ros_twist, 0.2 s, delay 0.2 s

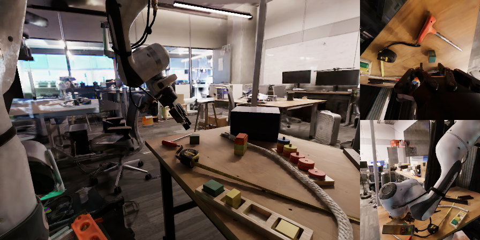R 542 214 84, 38 -40 -84, 74 67 2, 49. Camera 71 -308 258, 62 75 -21, 77 -64 -3

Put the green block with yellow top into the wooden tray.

twist: {linear: {x: 0.000, y: -0.002, z: 0.002}, angular: {x: 0.00, y: 0.00, z: 0.00}}
gripper: {position: 0.049}
